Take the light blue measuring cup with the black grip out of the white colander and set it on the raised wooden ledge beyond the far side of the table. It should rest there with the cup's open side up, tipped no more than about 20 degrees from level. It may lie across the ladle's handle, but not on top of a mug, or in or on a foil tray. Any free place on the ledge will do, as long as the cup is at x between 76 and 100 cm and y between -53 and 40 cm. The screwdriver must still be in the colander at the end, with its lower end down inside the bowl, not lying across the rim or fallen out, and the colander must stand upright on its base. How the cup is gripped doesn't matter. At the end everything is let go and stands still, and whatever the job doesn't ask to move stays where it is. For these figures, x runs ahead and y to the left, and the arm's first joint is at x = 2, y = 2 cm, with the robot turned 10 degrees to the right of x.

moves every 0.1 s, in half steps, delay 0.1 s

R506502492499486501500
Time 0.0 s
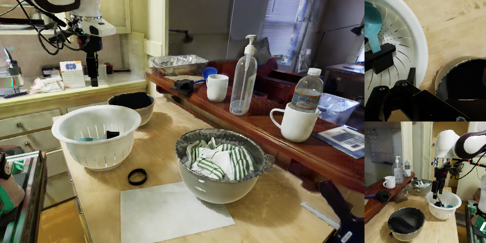C526 R427558433494599512469487594088e350464341

R512504484497474503500
R521508473494458505490
R525508465491450508490
R526508463490444509487
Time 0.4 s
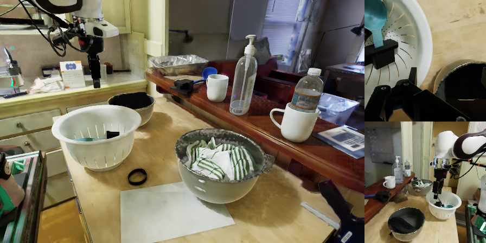C526 R429560430492599509455488588077e352463341

R527506465490442509495
R527504468490442509491
R527504468490442509495
R527504468491440511490
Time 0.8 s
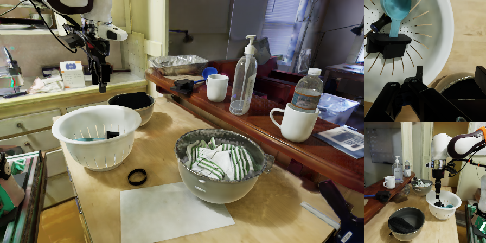C526 R432561425487599503435489575069e357462343

R527504465491440511495
R527502465490440509491
R529502466490440509495
R529502466490440509489
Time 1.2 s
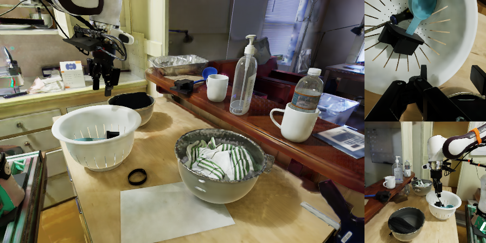C526 R437563419484598494415489551056e363460346

R529502466490442509494
R530502465490442509490
R530502465490442509495
R530502462490440509491
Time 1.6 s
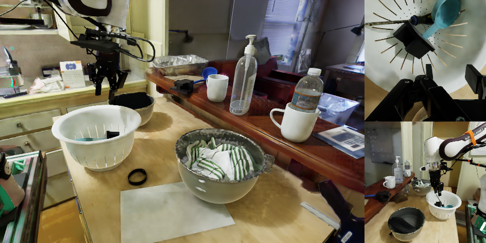C526 R440564415483598486405488529047e367460348

R530502462490440509495
R529508463490440509492
R526512463490442509500
R517526466491444508495
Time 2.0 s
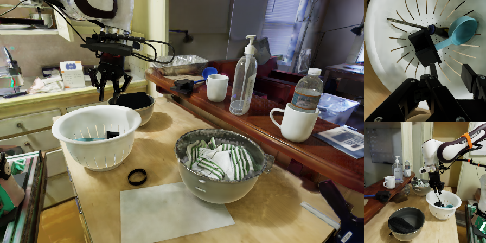C526 R444566409485596477401485501037e371459349

R512534468491450508500
R504540472493458507500
R504530480497470503500
R504528486499476501500
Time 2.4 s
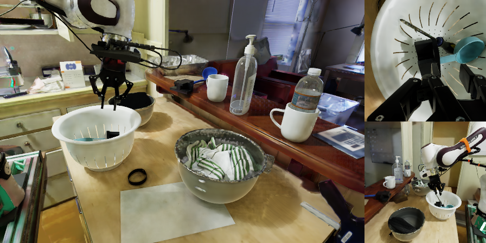C526 R446572405487594469405480478034e373459351

R505524488500480500500
R503524489500482500500
R503522489500482500500
R503522489500484500500
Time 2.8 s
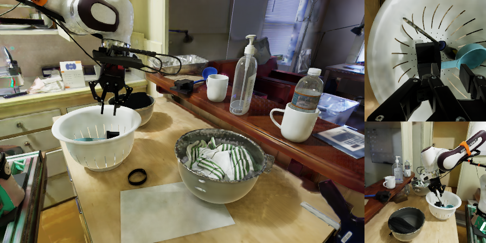C526 R445575403489594467407479471034e374459352

R505520490500484500500
R503520492500484500500
R503516492500486500500
R503512495501490499500
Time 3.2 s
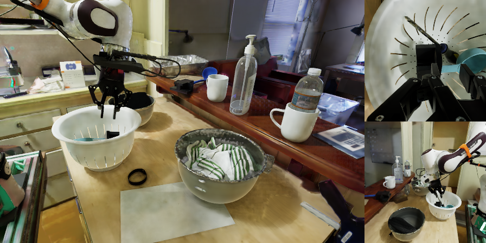C526 R445578402490593466409478466034e374459352

R504506496501494499500
R506504497501494499500
R506502497
R506502497
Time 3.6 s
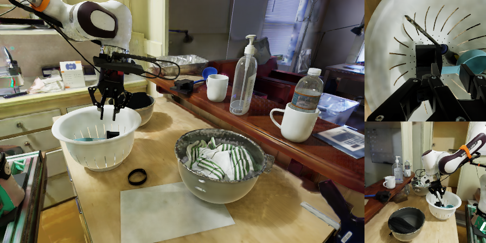C526 R445578402490593466409477465034e375459352

R503502497
R501500499
hold
hold
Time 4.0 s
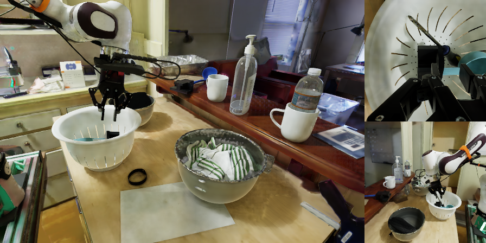C526 R446579402491594466410478463034e375459352

hold
R503520489
R504538480
R504548475
R504550475497500500500
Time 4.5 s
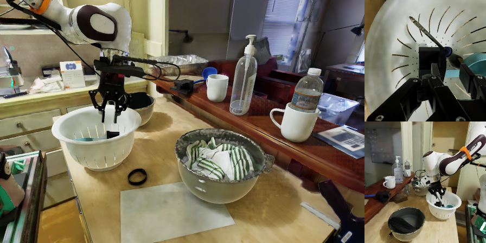C526 R446582400492594466410479462034e376459352

R504536483
R503530489
R505526493
R505524493
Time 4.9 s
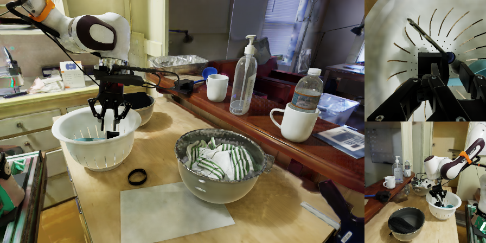C526 R446587398492594466410478461034e377459353

R503524492
R503524492
R503524492
R505524490
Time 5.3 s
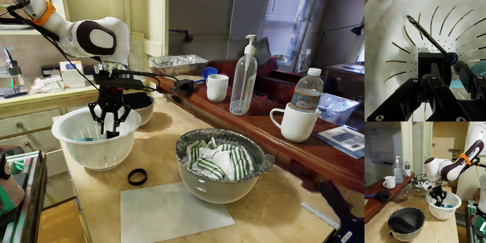C526 R445590398492594466411478460034e378459354

R505518490497506500500
R506514492497506500500
R507508493497506500500
R506506495499506499500
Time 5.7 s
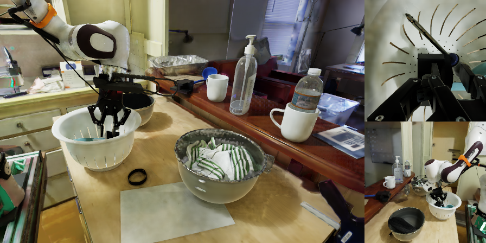C526 R445592398492593465411478460034e379459355

R507504496499506499500
R507504496499506499500
R506504495499506499500
R504502499
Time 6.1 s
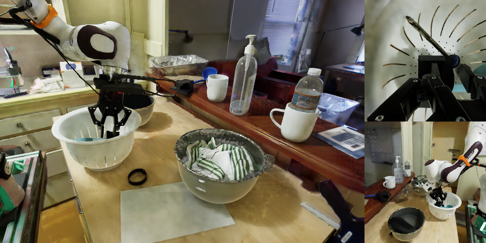C526 R445592397491594466410478462034e379459355

hold
hold
R501498504
R503498503
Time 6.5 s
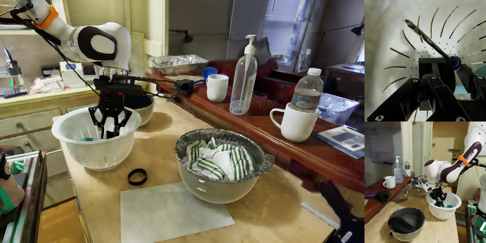C526 R445593397491593465410478463034e380459356

hold
hold
hold
hold
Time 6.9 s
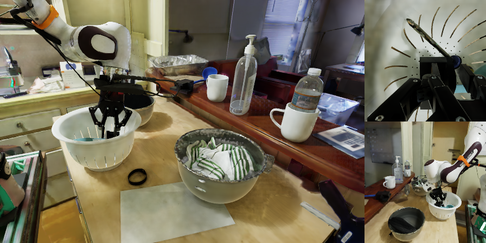C526 R446593397492593465410478463034e380459356

hold
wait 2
R499498499499500501466
R499496499499500501466
R497496500499500501469
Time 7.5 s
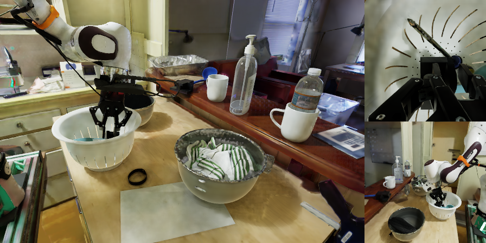C526 R446593397492593465410478463021e380459356

R497496500499500501479
R496496498499500501488
R496496498499500501490
R500474500499500501490
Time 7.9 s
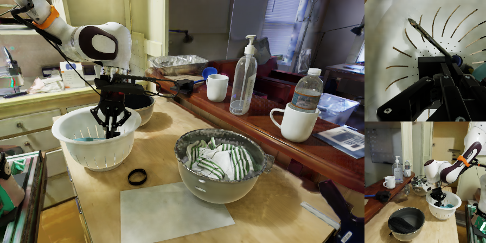C526 R446593397492593465410478463010e380459356

R503450500499500501490
R506416500500506500490
R506388500503512500490
R500376497504524499490
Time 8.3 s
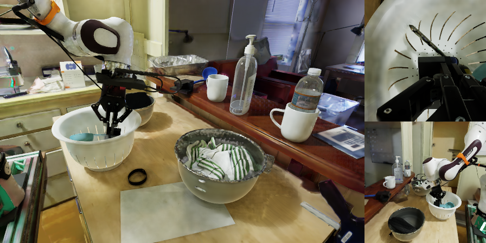C526 R447587397491592463409477465010e378459355

R493374495506536500490
R488380495507544499490
R486386496507548502490
R486390496507548502490
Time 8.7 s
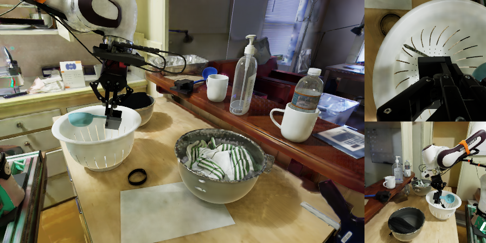C526 R449569395486592464404478480010e372459350

R487392498507548502490
R490424501507536502490
R488456505507522502490
R487484506507512505490
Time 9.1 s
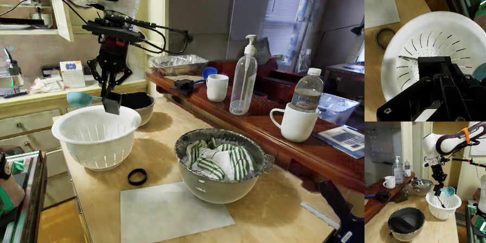C526 R449554394481593468402480500010e369459347

R485496508507508505490
R488500508507506505490
R488500508507504505490
R491498505505504503490
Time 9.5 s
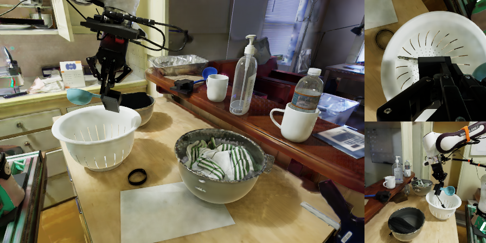C526 R448553394479593469402479502010e368460347

R493498504
R496498501
R496498501
hold
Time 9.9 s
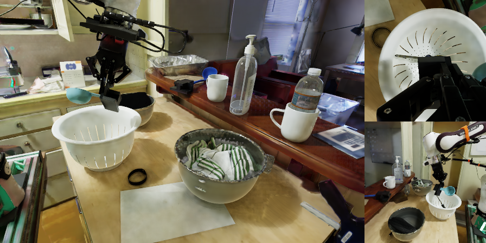C526 R447553395478593471403478504010e368460347

hold
hold
hold
hold
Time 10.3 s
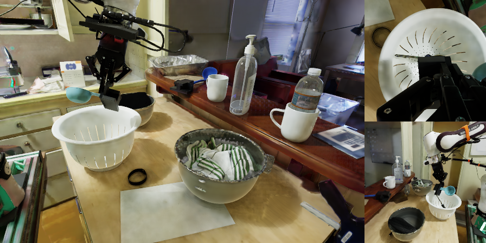C526 R447553395478593472403478503010e368460346

hold
hold
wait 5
R508498530504512496490
R515496559507524493490
